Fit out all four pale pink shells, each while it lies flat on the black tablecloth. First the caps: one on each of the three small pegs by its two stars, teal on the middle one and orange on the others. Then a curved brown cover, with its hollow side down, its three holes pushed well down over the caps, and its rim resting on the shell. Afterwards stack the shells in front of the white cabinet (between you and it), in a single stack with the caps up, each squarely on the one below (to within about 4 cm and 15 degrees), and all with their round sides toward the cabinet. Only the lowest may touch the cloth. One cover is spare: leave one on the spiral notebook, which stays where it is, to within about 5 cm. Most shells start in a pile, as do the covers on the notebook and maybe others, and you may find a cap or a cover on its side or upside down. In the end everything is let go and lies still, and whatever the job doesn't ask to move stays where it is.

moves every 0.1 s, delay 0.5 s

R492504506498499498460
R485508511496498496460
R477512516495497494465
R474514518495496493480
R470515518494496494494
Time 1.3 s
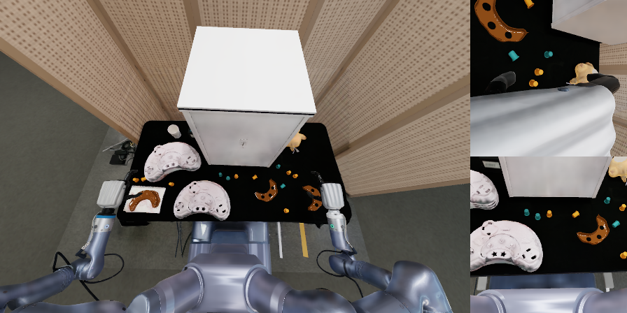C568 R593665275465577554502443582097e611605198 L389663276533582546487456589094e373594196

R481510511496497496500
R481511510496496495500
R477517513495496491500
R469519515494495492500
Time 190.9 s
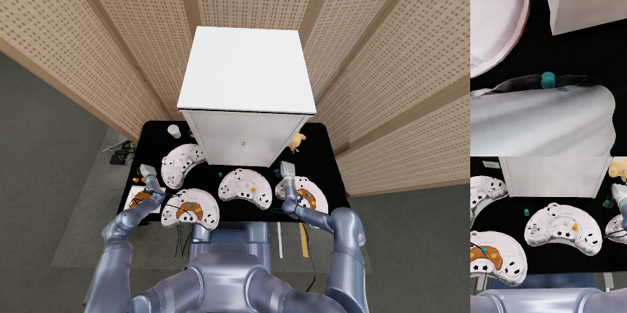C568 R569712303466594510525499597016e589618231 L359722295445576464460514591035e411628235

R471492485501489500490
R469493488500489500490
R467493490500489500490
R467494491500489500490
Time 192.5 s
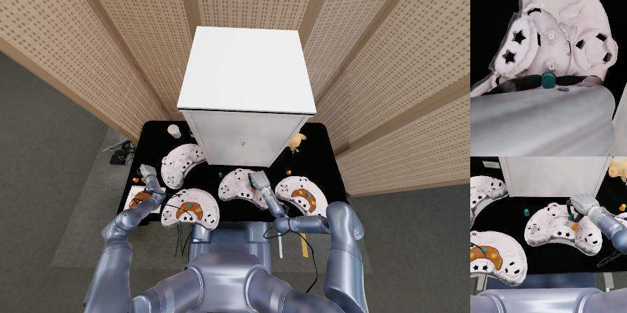C568 R526706284466594491474500596016e585615236 L359722295445576464461514591035e411628235

R497507500500499500490
R497504499
hold
hold
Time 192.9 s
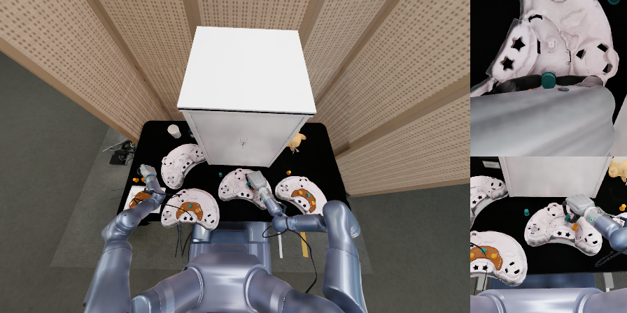C568 R523708284468594490469500595016e583616237 L359722295445576464461514591035e411628235

hold
hold
R499502499 L500500500500500500466
R500505499 L500500500500500500466
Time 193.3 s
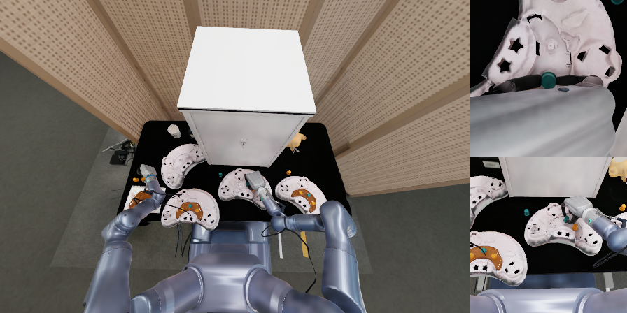C568 R522710284468594489469500595016e582618237 L359722295445576464461514591035e411628235

R500506499 L500500500500500500489
R501507500 L500500500500500500489
R500504499 L500500500500500500489
hold
L501495500501499498490
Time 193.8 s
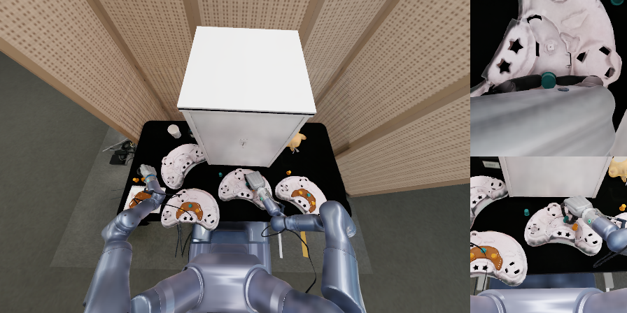C568 R522710284468594489468500595016e582618237 L359722295445576464461514591016e411628235

L501490501503499497490
L502486505508497492490
L504485507511496488490
L504484507512497487490
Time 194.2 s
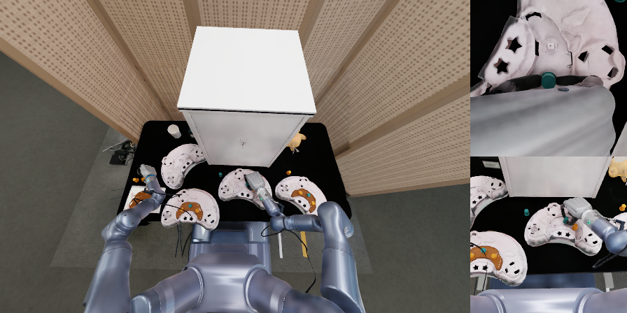C568 R522712284468594489468500595016e581619236 L359722295445576464461514591016e411627236

L506485507512497487490
L508486507512498487490
L510487508512498487490
L511488508511498487490
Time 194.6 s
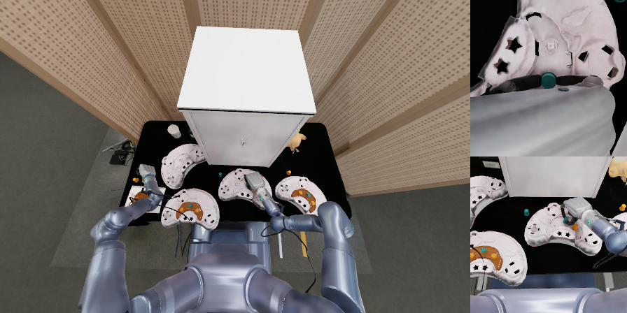C568 R522712284468594489469500595016e581619236 L362720295455584469459512591016e406621237

L513488509512498486490
L514488508512498486490
L515489508511499487490
L517489509512499487490
